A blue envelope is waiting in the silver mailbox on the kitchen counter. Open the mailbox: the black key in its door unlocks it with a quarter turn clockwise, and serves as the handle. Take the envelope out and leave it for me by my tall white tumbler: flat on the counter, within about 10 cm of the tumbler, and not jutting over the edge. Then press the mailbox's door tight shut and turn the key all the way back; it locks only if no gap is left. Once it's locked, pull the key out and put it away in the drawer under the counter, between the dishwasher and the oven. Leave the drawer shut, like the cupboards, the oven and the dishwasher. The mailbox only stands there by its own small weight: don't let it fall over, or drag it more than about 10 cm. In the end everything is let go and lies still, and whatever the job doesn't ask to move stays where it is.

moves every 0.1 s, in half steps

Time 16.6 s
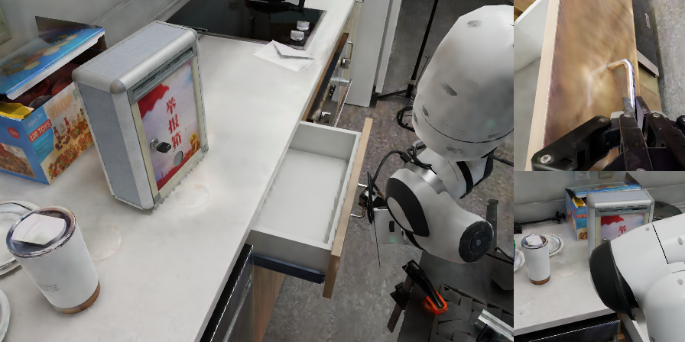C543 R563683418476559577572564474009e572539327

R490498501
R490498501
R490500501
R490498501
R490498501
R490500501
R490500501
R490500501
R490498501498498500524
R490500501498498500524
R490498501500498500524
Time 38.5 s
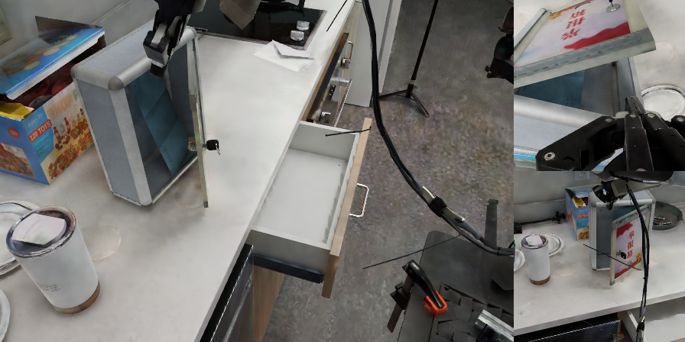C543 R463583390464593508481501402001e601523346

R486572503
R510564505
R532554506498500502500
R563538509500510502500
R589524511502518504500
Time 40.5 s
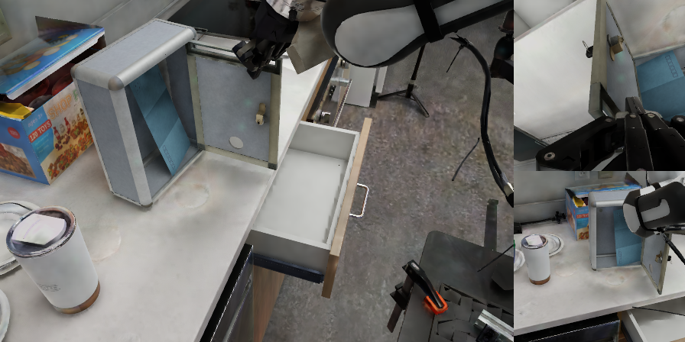C543 R500594412469587538423501436001e617510327

R535502548506534506514
R522504535506528506514
R495512490510520507538
R475522451515514511529
R473524445511508509526
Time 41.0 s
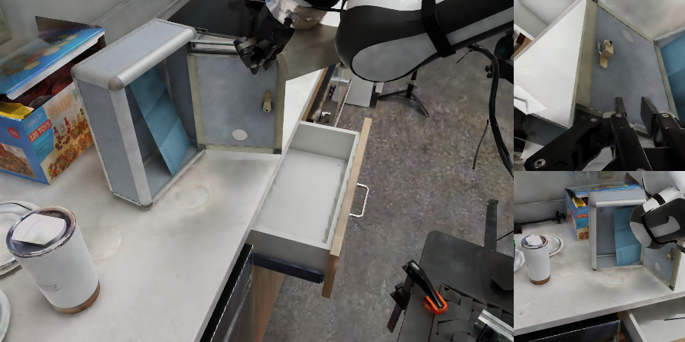C543 R501595414472582549414501450026e617510327

R467532440511504509527
R463534444515502511518
R459536448517502513509
R446552459513496515507
R434566474509490516507
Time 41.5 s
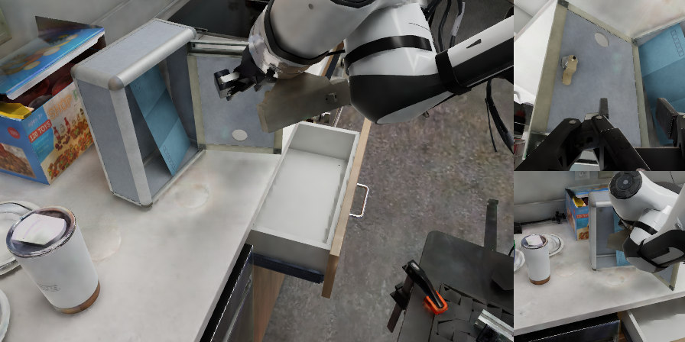C543 R493599404467573559413500451053e614511327

R427576490505486516505
R420582502503484516506
R410582509501482516506
R402580511501482516505
R418564510501486512500
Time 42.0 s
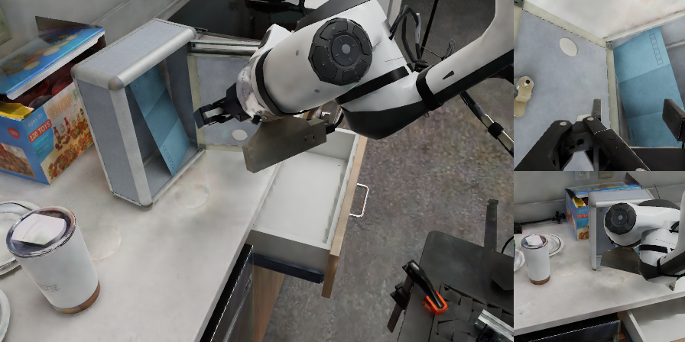C543 R482612404455566560418495443062e608516338

R420560510501486512500
R424552508501486512500
R430548506501486512500
R436546505501488510500
R444544503500490506500
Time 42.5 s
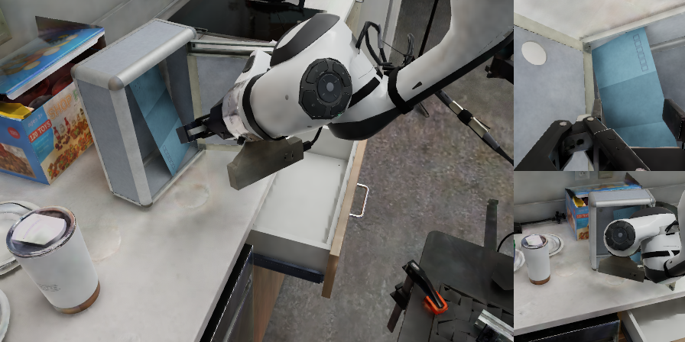C543 R473619405447561559422491438062e601523346

R452536503498492504500
R458532502498492504500
R464528502500492504500
R466526502500492504500
R468528502498494504500
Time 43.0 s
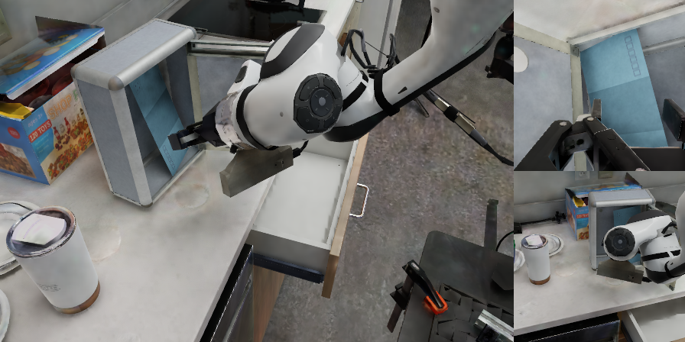C543 R469623406443559558424490436062e598526349

R468528500498494502500
R470526500498494502500
R476522499
R480520499
R482516499
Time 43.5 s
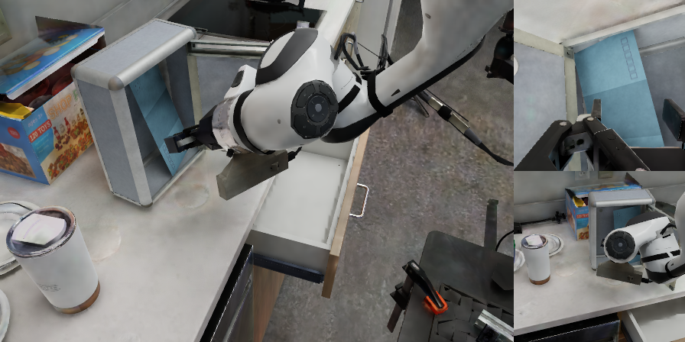C543 R467624406442558557425489435062e597528351

R484514497
R484514497
R486516497
R488514497
R492512498
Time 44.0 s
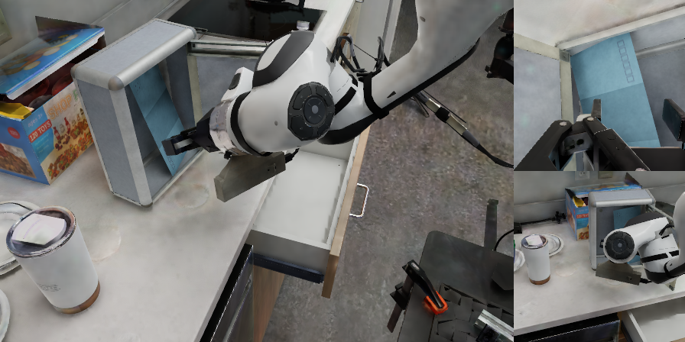C543 R465626406441558556426489434062e595529351

R494506500
hold
hold
R502496500
hold
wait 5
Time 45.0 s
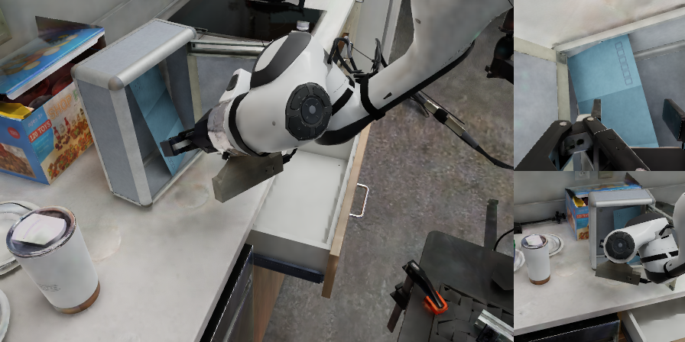C543 R464626406441558555426488434062e595530352

hold
R496500504500502502500
R490502509498502504500
R475506521496506508500
R462510534493510512500
R450516543491510515500
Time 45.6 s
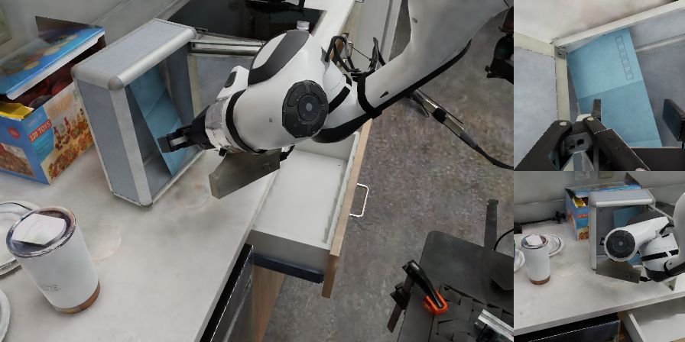C543 R462626408440557556426487435062e594532353

R444524545491510515500
R444526543493508510500
R444524539494506508500
R452520533494504506500
R457518528496504504500
